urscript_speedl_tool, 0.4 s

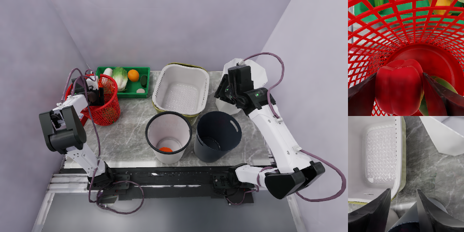R 226 560 454, 2 63 78, 94 25 -23, 41. L -439 771 553, -12 74 66, 99 9 8, 68. Camera 864, 2 86 51, 100 -2 0

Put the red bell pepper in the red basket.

speedl(in_tool([0.000, 0.000, 0.000, 0.00, 0.00, 0.00]), a=5) # right
rq_move(136) # right
speedl(in_tool([-0.001, -0.001, 0.000, 0.00, -0.01, 0.00]), a=5) # left
rq_move(175) # left
